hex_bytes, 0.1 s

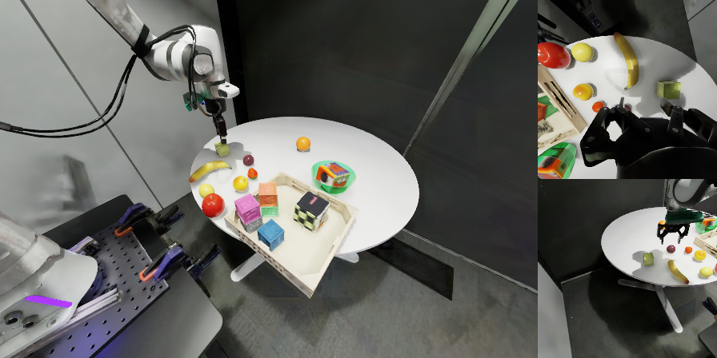R -204 333 647, -4 100 -1, -40 -1 92, 80. Camera 468, -1 65 76, 100 2 0

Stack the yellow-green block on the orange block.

80191887C8087F17BD172
